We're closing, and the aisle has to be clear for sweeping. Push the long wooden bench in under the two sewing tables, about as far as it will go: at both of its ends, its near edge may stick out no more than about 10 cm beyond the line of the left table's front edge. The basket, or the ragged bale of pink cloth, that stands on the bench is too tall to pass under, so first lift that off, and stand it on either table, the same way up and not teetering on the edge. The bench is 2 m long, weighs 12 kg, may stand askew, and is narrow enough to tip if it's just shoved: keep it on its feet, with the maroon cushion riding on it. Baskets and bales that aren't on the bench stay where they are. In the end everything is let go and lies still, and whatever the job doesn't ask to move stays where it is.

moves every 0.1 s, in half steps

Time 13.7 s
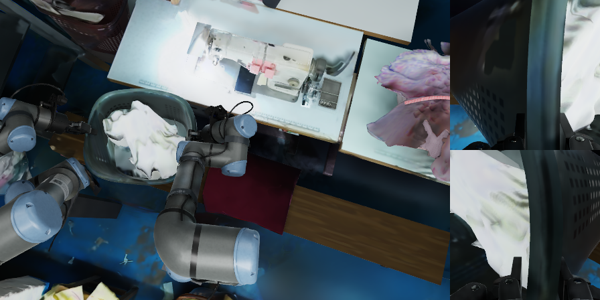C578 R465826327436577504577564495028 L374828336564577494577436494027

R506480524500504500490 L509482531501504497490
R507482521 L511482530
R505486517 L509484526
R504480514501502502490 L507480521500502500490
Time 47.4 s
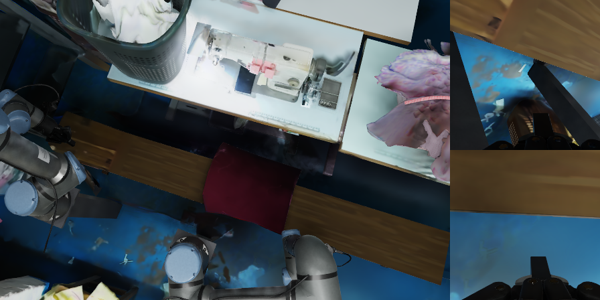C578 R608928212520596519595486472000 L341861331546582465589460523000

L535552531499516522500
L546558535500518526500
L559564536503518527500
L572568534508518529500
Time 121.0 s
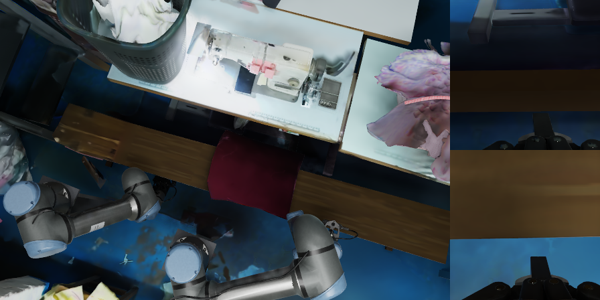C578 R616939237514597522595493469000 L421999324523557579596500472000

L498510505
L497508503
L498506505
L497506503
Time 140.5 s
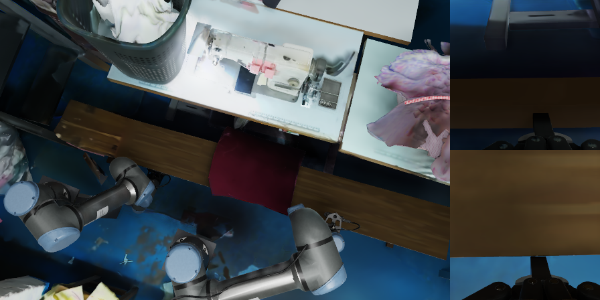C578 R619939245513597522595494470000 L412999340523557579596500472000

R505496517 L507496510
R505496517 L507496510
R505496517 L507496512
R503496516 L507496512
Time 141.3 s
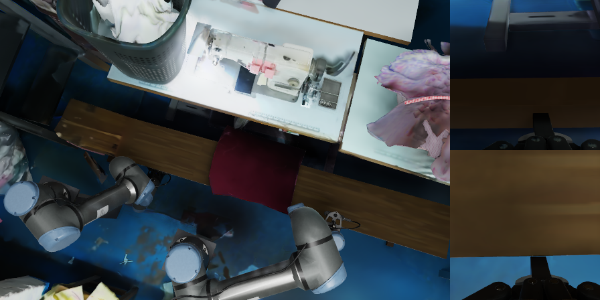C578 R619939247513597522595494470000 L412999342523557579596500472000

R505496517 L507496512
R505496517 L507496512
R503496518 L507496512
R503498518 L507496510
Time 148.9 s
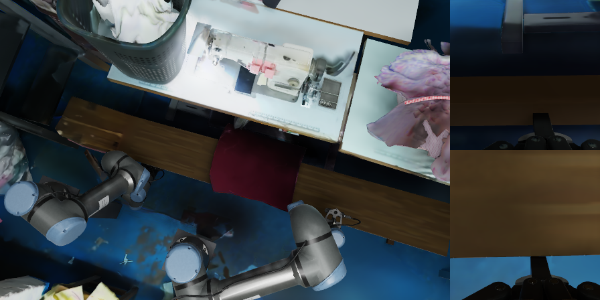C578 R620939249514597521595493470000 L404999347523557579596500472000

R494502485 L500500496
R494502487 L496502491
R497500493 L497500493
hold
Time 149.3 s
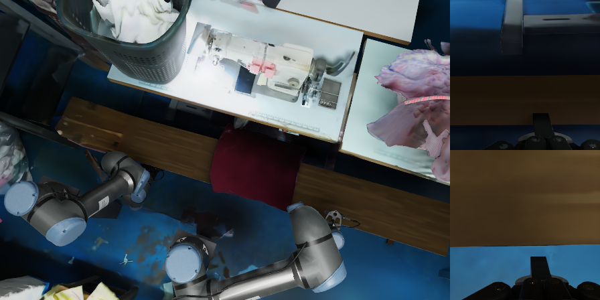C578 R619939247514597521595493470000 L404999346523556579596500472000

hold
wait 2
R502500504 L507502497
R502500504502498499500 L514502496
R502500504 L515502495
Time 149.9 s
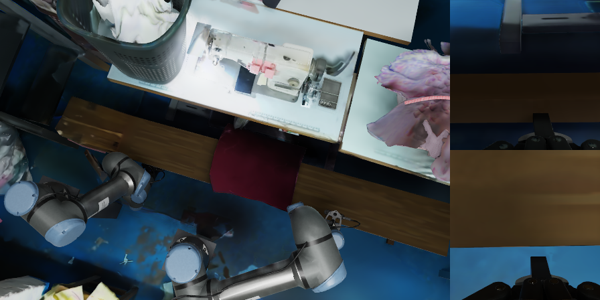C578 R620939248514597522595493470000 L405999345523556579596500472000

R499502503 L514502496
R500504500 L516500497
R500504500 L516500497
L513500499
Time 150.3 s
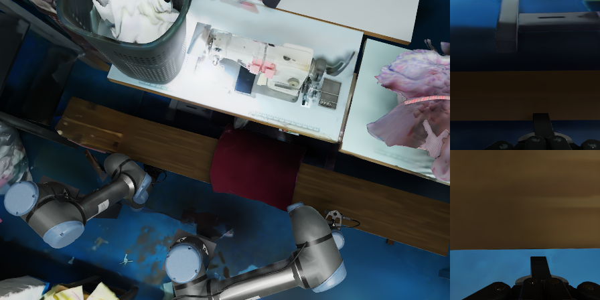C578 R620939248514596522595493470000 L407999345523557579596500472000

L511500500
R499502503 L511500500
L513500499
L512500502
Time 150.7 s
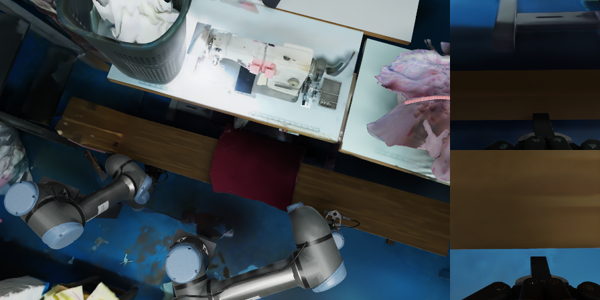C578 R619940248514597522595493470000 L408999344523557579596500472000

L511500500
L509500500
R502500504 L509500500
L509498500
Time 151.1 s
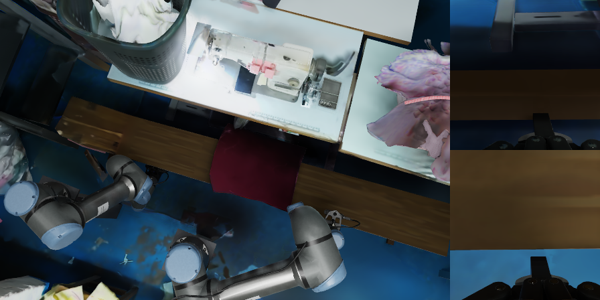C578 R620940248514596522595493470000 L409999344523557579596500472000

L509498500
L509498500
R498502501 L506500499
L508500499
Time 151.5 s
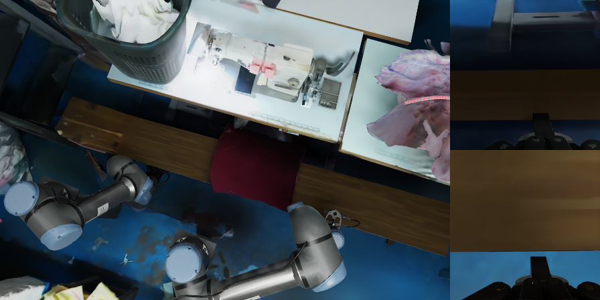C578 R620940248514596522595493470000 L410999344523557579596500472000

R501502502 L509500500
L509500500
L507500501
R500500500 L506498499
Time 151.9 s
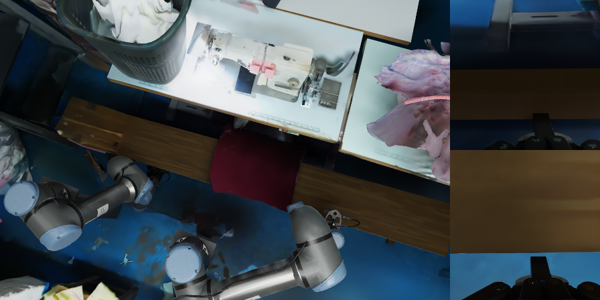C578 R620940249514596522595493470000 L411999343523557579596500472000

R500498500 L505496502
L503496501
hold
hold
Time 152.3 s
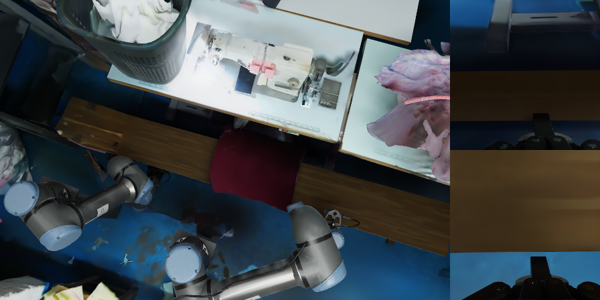C578 R620940249514597522595493470000 L412999343523556579596500472000

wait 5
R502500504 L502500504
R501500506 L503500507
R503498507 L504500509
R502498506 L504500509
R502498504 L502498506
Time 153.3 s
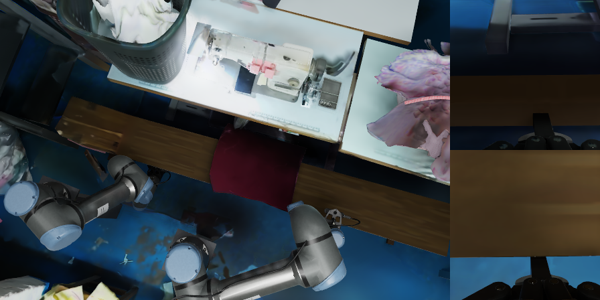C578 R620940249514597522595493470000 L412999344523556579596500472000

R502496506 L502498506
R503496507 L503498503
R503496507 L504498505
R506494508 L504496505
R506494508 L504496505
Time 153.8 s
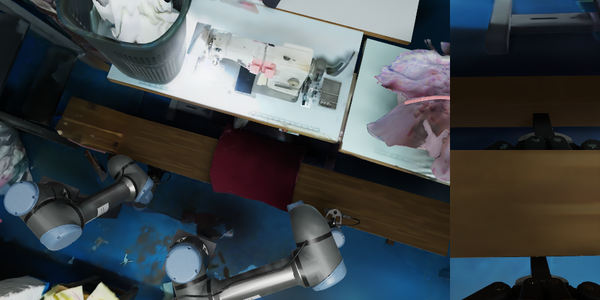C578 R620939249513597522595493470000 L412999345523557579596500472000

R505494511 L505494507
R505492511 L505494507
R507492512 L506494508
R507492512 L506494508
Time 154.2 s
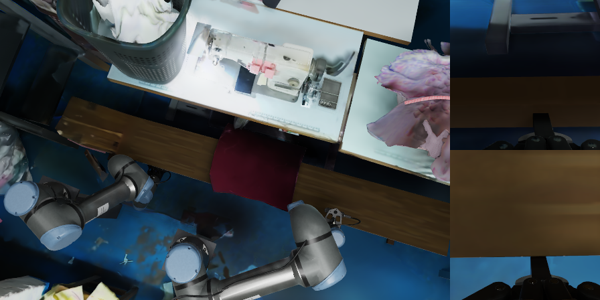C578 R620939250513597521595494470000 L412999345523557579596500472000

R507494512 L506494508
R507492512 L506494508
R507494512 L506494508
R506494513 L507494510
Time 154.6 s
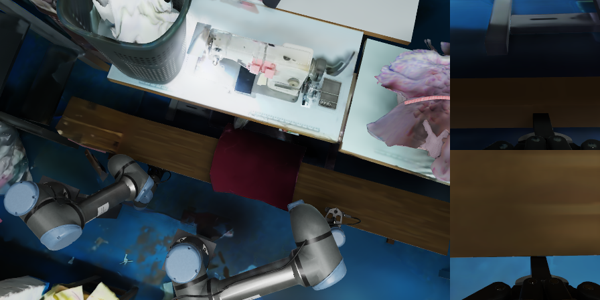C578 R620939250513597521595494470000 L413999345523557579596500472000

R508494514 L505494511
R506494513 L505496511
R506494513 L505496511
R506496513 L505496511
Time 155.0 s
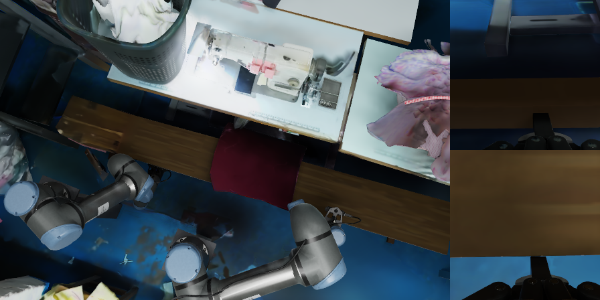C578 R620939251513597521595494470000 L413999346523557579596500471000

R506496513 L505496511
R506496513 L507496510
R506496513 L507496510
R506496513 L507496510
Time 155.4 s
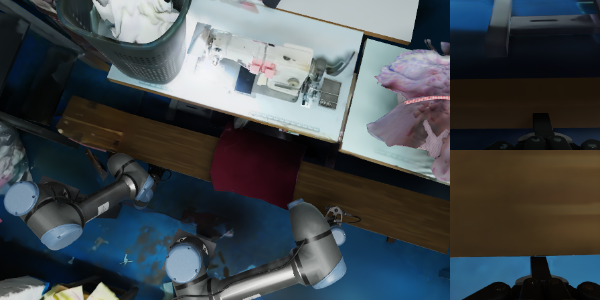C578 R621939252513597522595493470000 L413999347523557579596500472000

R506496513 L505496511
R506496513 L505496511
R506496513 L506496513
R506496513 L507496510
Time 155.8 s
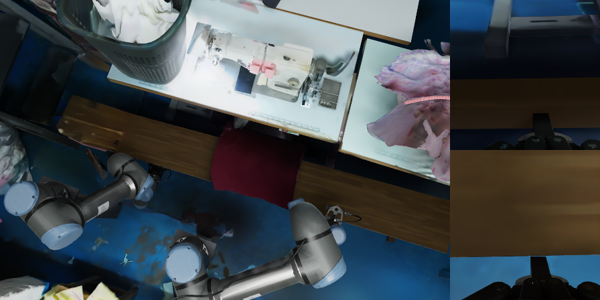C578 R621939253513597522595493470000 L413999347523557579596500471000

R506498513 L507498510
R505498511 L507498510
R506498513 L505496511
R505498511 L504498509
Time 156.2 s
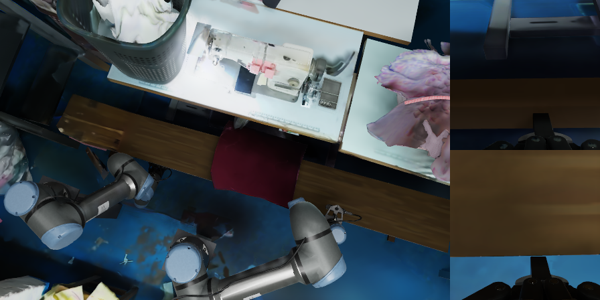C578 R621938253514597522595493470000 L414999348523557579596500471000

R505498511 L504496509
R505498511 L505496511
R503498512 L504498509
R503498512 L505498511
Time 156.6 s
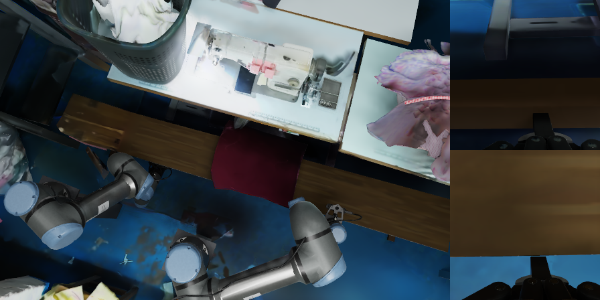C578 R622938254514597522595493470000 L414999349523557579596500471000

R503498512 L505498511
R505498511 L504498509
R506498513 L504498509
R504498514 L504496509
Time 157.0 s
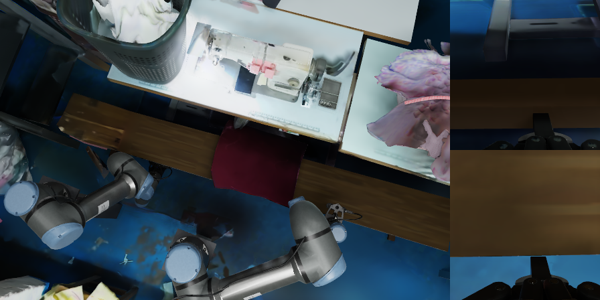C578 R622938255514597522595493470000 L414999350523557579596500472000

R503498512 L504496509
R503500512 L504496509
R503500512 L505496511
R504500514 L505496511
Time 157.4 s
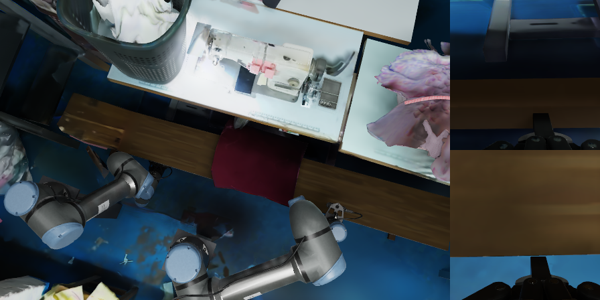C578 R622938256514597522595493470000 L414999350523557579596500471000

R503498512 L505498511
R503498512 L505498511
R502500510 L504498509
R500500500 L500500500
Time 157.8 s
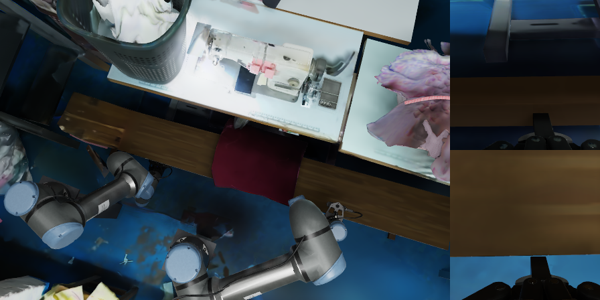C578 R622938256514597522595493470000 L414999351523557579596500472000

L500500500
R496500491 L498502494
R498500490 L498502494
R498500490 L496502495
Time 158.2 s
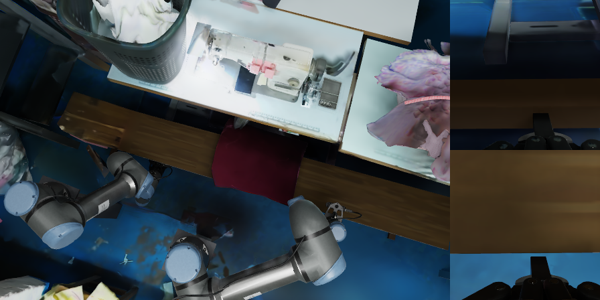C578 R622938256514597522595493471000 L414999351523556579596500472000

R503500492 L497502497
R502500495 L497502497
R502500495
R502500495
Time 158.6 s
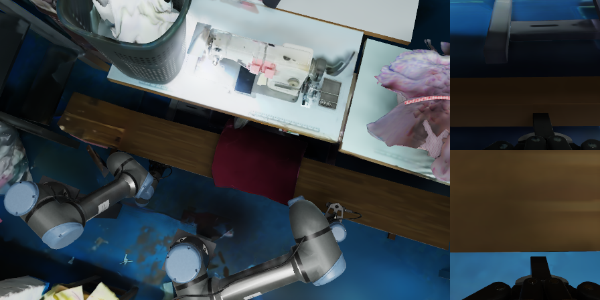C578 R622938256514597522595493471000 L414999351523556579596500472000

R502500495
hold
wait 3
R500502500 L500502500
R498504501 L500504500
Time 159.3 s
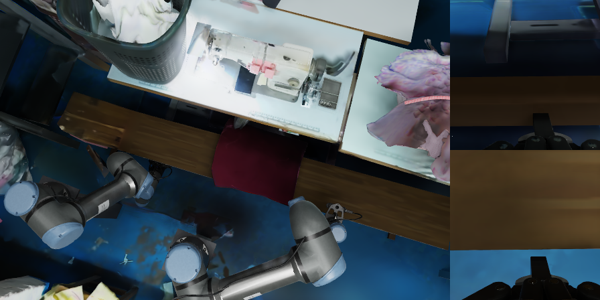C578 R622938255514596522595493470000 L414999351523556579596500472000

R498506501 L498506501
R496508502 L497506499
R498508501 L497504499
R498508501 L497504499
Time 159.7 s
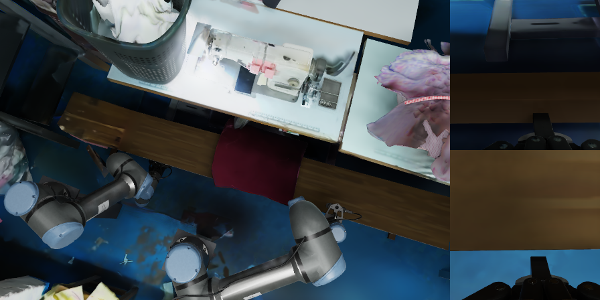C578 R622939255514596522595493470000 L414999351523556579596500472000

R496508502 L498504501
R496508502 L498506501
R496508502 L500504500
R497508503 L497504499
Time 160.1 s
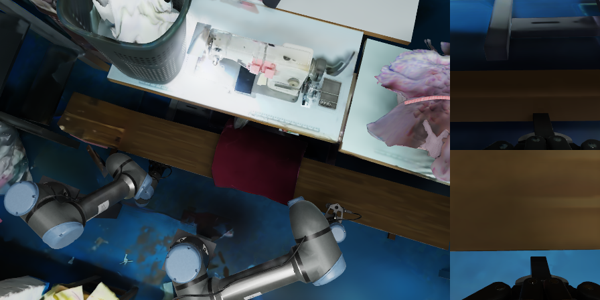C578 R622940255514596522595493470000 L413999351523556579596500472000

R497506503
R497502503
L500498500
hold
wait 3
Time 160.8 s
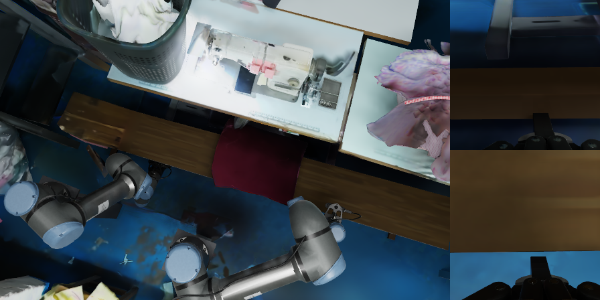C578 R622940256514596522595493470000 L413999350523556579596500472000

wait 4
R502500504 L502500504
R503500507 L502500506
R504498509 L503500507
R503498507 L503500507
R502498506 L502498506
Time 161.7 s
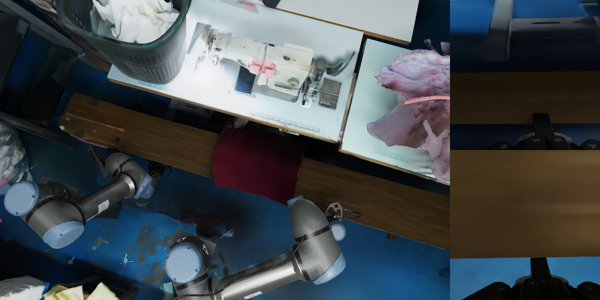C578 R622940257514597522595493470000 L413999351523556579596500472000

R502496506 L504498505
R503494507 L503496503
R504494509 L504496505
R504494509 L504496505
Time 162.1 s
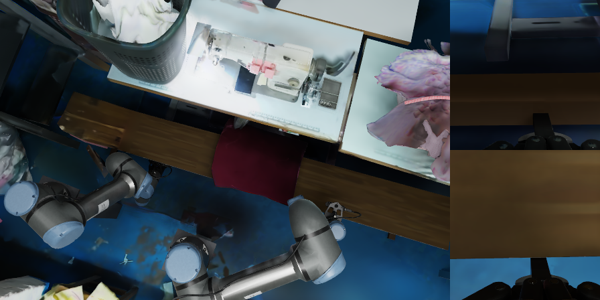C578 R622940257514597522595493470000 L413999352523557579596500472000

R505492511 L505496507
R506492513 L505494507
R506492513 L506494508
R508492514 L506494508
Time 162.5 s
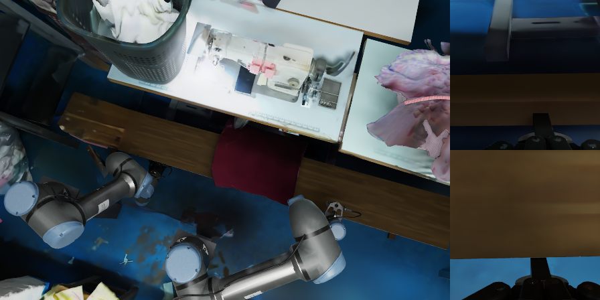C578 R622940257513597521595493470000 L414999352523557579596500472000

R508490514 L506494508
R508492514 L506494508
R506492515 L507494510
R507492517 L505496511
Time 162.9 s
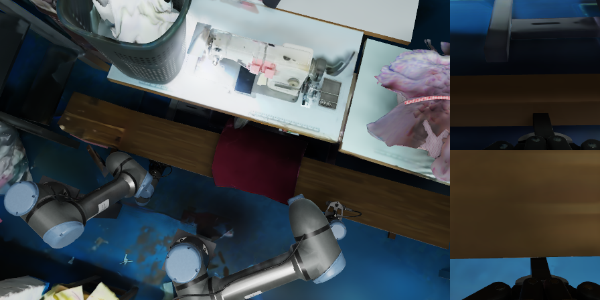C578 R622940257513597521595493470000 L414999352523557579596500472000

R507492517 L506496513
R509492516 L506496513
R500500500500500500500 L500500500
L500500500
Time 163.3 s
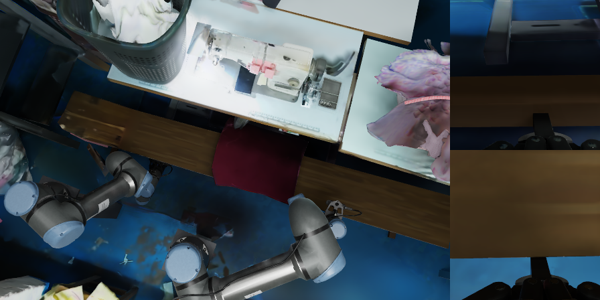C578 R622940258513597521595493470000 L414999353523556579596500472000

R497500488 L497502493
R498500490 L497502493
R499500492 L496504495
R502498495 L496502495
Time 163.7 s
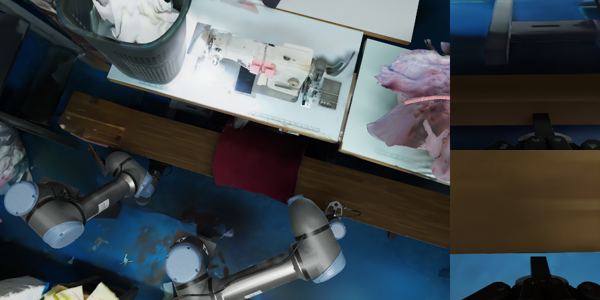C578 R622940258513597521595493470000 L414999353523556579596500472000

R502498495 L497502497
R502498495 L498502496
hold
hold
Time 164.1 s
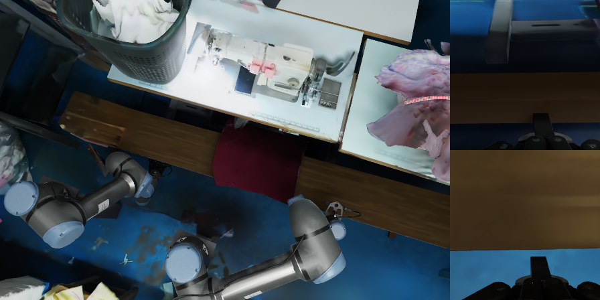C578 R622940257513597521595493470000 L414999352523556579596500472000

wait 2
R500500500 L502504499
R501502502 L506506498
L506506498
R501502502502500499500 L506504498
R498504501 L504504498
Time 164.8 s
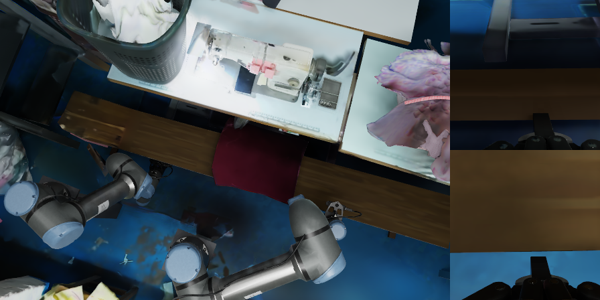C578 R622940257514597522595493470000 L415999352523556579596500472000

R500504500 L506504498
R499504498 L504504498
L504504498
L504504498
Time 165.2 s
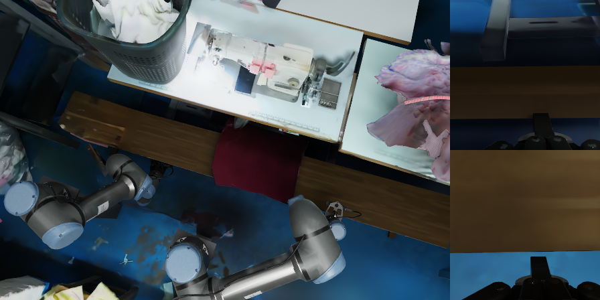C578 R622940257514597522595493470000 L415999352523556579596500472000

R500502500 L506504498
L504504498
L504504498
R503500501 L504504498
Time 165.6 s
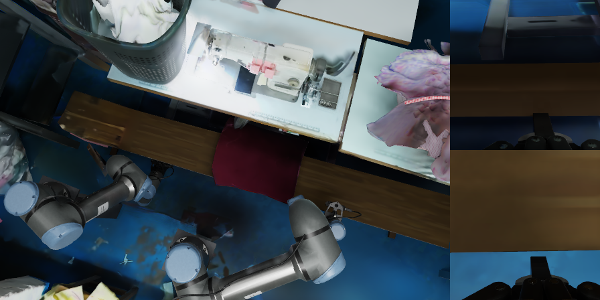C578 R622940257514597522595493470000 L416999351523556579596500472000

L504504498
L504504498
L502502499
L502498499
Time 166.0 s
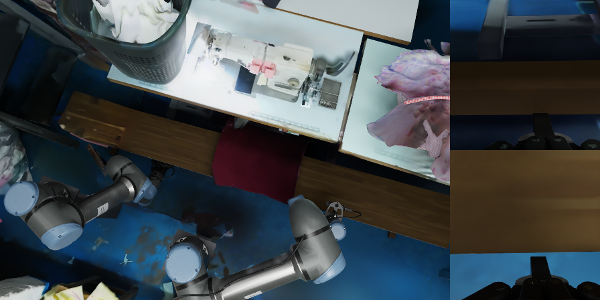C578 R622940257514596522595493470000 L417999351523556579596500472000

hold
hold
L503498503
L503498503
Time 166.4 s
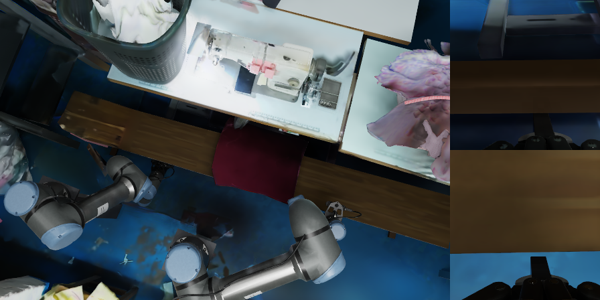C578 R622941257514597522595493470000 L416999351523557579596500472000

hold
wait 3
R502498504 L499500503
R503498507 L500500504
R504498509 L501500506
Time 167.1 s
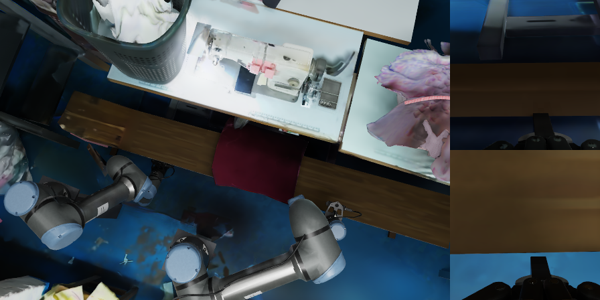C578 R623940257514597522595493470000 L417999351523556579596500472000

R503496512 L503498507
R500496511 L503498507
R500496511 L502496506
R502494510 L501498502
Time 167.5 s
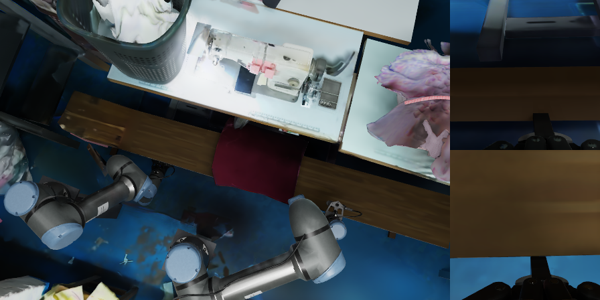C578 R623940258514597522595494470000 L417999352523556579596500472000

R503494512 L502498504
R505492511 L502498504
R505494511 L502498506
R504492514 L502496506
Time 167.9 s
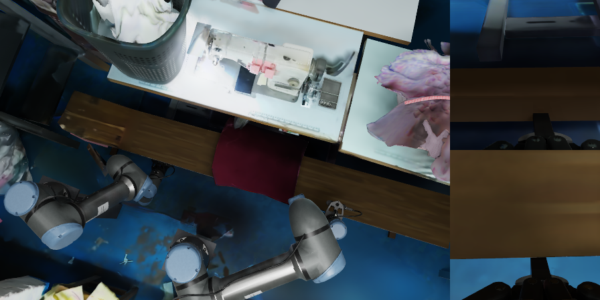C578 R623940258513597522595494469000 L417999352523557579596500472000

R504492514 L505496507
R505492515 L505494507
R505490515 L503494507
R505490517 L504494509
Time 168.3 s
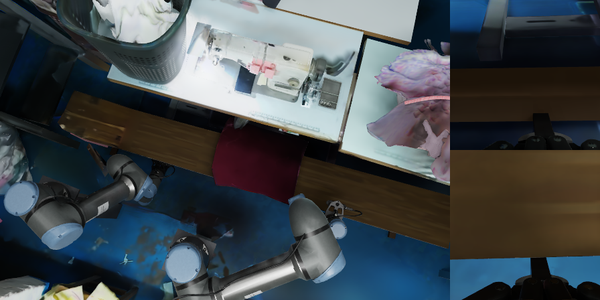C578 R623940258513597521595494469000 L417999352523557579596500471000

R506490519 L505494511
R507490521 L505494511
R507492521 L506494513
R507492521 L506494513
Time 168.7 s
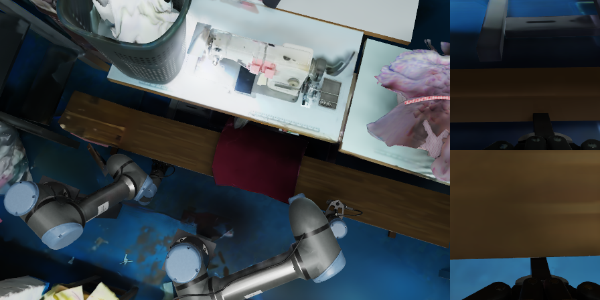C578 R623940259513597521595494469000 L417999353523557579596500471000

R507492521 L506492513
R507492521 L506492513
R507492521 L506492513
R505492522 L506492515
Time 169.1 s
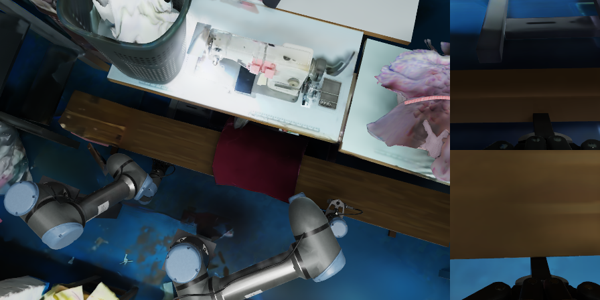C578 R623940260513597521595494469000 L417999353523557579596500471000

R505492522 L506492515
R506492524 L506492515
R506492524 L506494515
R507492525 L506494515
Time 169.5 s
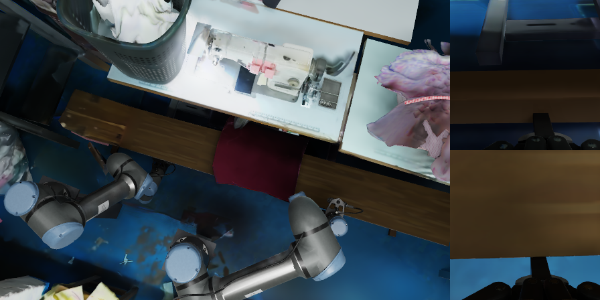C578 R624940261513597521595494469000 L418999355523557579596500472000

R506494524 L506492515
R507494525 L506492515
R506494524 L507492517
R507494525 L508492518
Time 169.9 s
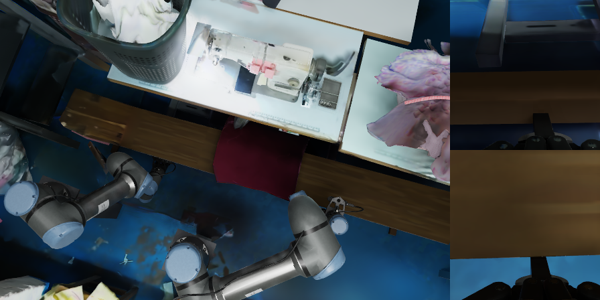C578 R624940262513597521595494469000 L418999356523557579596500471000

R507494525 L508492518
R507494525 L508492518
R500500500500500500500 L500500500500500500500
R500500500
